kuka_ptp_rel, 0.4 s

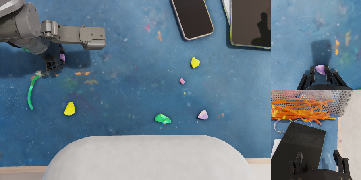R joints -5 16 23 -115 -9 54 48, 474 -324 112, 79 23 -57, 27 -96 -1, 72. L joints -74 62 96 -114 -16 54 -56, 331 226 14, 1 -9 -100, -100 -10 0, 24. Camera 125 10 858, 15 5 -99, 2 -100 -4

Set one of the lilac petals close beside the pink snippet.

L: PTP_REL {A1 -0.08, A2 -0.15, A3 0.00, A4 0.32, A5 0.07, A6 -0.11, A7 -0.21}
L: GRIP(7.2)
